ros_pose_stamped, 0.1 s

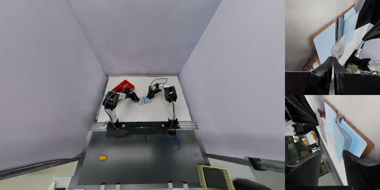R 345 -65 44, -23 88 -43, 8 -42 -90, 43. L 320 53 38, 16 -81 -57, 12 -55 82, 3. Camera -162 13 954, 51 -1 -86, -1 -100 0
right_pose: {position: {x: 0.3453, y: -0.0649, z: 0.0439}, orientation: {x: -0.839, y: -0.094, z: 0.075, w: 0.530}}
right_gripper: {position: 0.0435}
left_pose: {position: {x: 0.3195, y: 0.0529, z: 0.0383}, orientation: {x: 0.880, y: 0.090, z: 0.041, w: 0.464}}
left_gripper: {position: 0.0033}

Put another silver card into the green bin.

right_pose: {position: {x: 0.3453, y: -0.0689, z: 0.0143}, orientation: {x: -0.859, y: -0.107, z: 0.070, w: 0.495}}
right_gripper: {position: 0.0445}
left_pose: {position: {x: 0.3164, y: 0.0530, z: 0.0373}, orientation: {x: 0.880, y: 0.089, z: 0.036, w: 0.466}}
left_gripper: {position: 0.0000}
